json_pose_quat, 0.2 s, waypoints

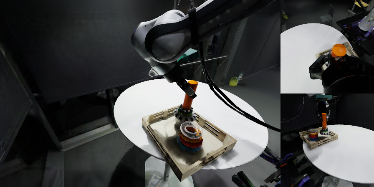R 557 140 200, -32 -61 -72, -87 49 -2, 41. Camera 285 553 445, 77 -42 -48, -50 -87 -4
{"arm": {"position": [0.557, 0.140, 0.200], "rotation": [0.316, 0.468, -0.802, 0.196], "gripper": 0.041}}

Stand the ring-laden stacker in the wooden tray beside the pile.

{"arm": {"position": [0.563, 0.138, 0.202], "rotation": [0.332, 0.469, -0.795, 0.195], "gripper": 0.001}}
